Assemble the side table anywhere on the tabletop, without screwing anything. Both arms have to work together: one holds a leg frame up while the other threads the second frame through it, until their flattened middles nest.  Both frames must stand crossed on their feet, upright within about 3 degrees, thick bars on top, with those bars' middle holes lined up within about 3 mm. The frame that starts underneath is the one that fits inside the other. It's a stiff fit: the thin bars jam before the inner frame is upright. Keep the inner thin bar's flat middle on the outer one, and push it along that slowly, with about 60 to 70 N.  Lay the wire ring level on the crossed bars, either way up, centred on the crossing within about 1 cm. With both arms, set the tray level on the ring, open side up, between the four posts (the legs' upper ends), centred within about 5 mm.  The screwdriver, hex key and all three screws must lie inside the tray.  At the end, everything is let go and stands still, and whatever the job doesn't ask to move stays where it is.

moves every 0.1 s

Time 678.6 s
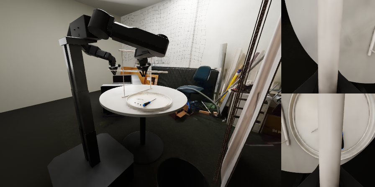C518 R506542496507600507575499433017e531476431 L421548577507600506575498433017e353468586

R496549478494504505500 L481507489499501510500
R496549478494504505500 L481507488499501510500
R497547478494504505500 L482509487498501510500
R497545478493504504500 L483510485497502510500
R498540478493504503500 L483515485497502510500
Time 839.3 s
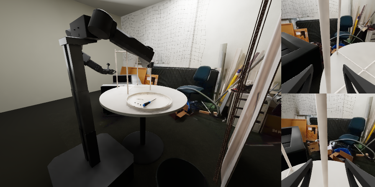C518 R531519590536503593593500464059e514486476 L413543616570509571571503430055e326485572

R491502491499497501500 L494499493
R498502497 L499498500
R501502497 L499498500
R502502497 L499498500
R502502497 L499498500
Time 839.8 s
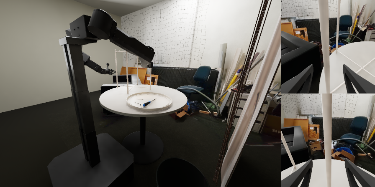C518 R529519590535504594594501465059e515487474 L413543615570509571571503430055e325485572

R503502497 L499498500
R503501497 L498498501
R503501497 L498499501
R502501498
hold
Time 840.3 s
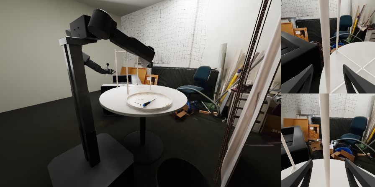C518 R530519589535504594594501465059e516487473 L412543615570509571571503430055e325484572

hold
hold
R500506482498502500460 L502502483498501501473
R499511463497503501460 L504505465496502502473
R501523446494504504472 L518512445492504502484
R503531439491506506493 L530519435490506504500
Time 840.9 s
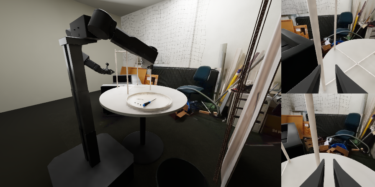C518 R534524573542510590590500457016e521488462 L414544605568515571572503430026e326486571

R500531440491507507500 L541518429489507502500
R499529442491506507500 L545517426489508501500
R500529443491506507500 L542517428489508502500
R503530440491507507500 L539518431489507503500
R504530440491508507500 L541515432490507502500
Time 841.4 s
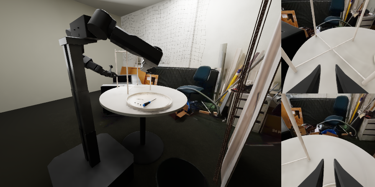C518 R538539543553528580583500444018e525491440 L431553575572531562566496425027e339501570

R504531440490508507500 L542515431490507502500
R505529441491508507500 L542515433490506503500
R507528440491508506500 L544514436490506503500
R508529439491508506500 L549513441490507502500
R508528440491509506500e496501462 L552515447490507502500e554529480
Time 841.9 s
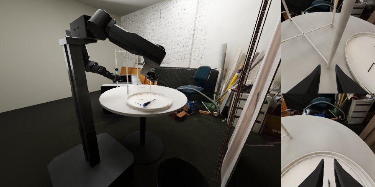C518 R542554513560547565574497433018e526491422 L450561544574547548560485421027e362517564

R509528440491509506500e495501463 L557518459491506503500e556522480
R509527441492509506500 L560520469492504504500
R512526440491510506500 L565518480493504505500
R512525440491510505500 L569516486493504504500
R512525440492510505500 L570516495493503504500
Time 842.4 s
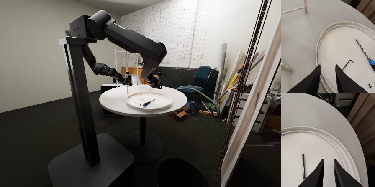C518 R546568483563562546564492423018e524490406 L479570528574560529552475419027e388522556

R513527438491510505500 L569518498493502505500
R514531440491510505500 L567522503493502506500
R516535442491510504500 L565526504493502506500
R513540463494507501500 L540536511498499504500
R509542482497504500500 L517544513501497503500
